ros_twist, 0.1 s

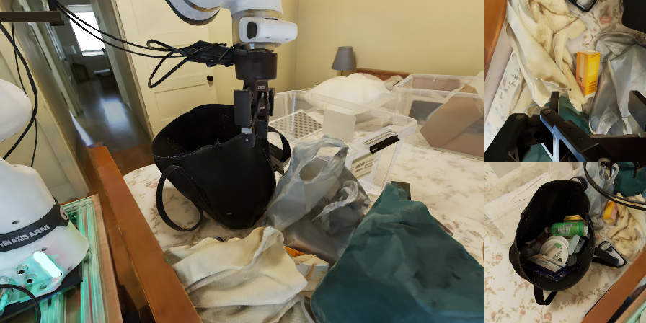R 446 -192 340, -13 -15 -98, 83 52 -20, 71. Camera 195 -548 545, 45 74 -51, 84 -54 -4

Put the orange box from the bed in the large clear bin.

twist: {linear: {x: 0.005, y: -0.026, z: -0.145}, angular: {x: 0.02, y: 0.03, z: -0.02}}
gripper: {position: 0.072}
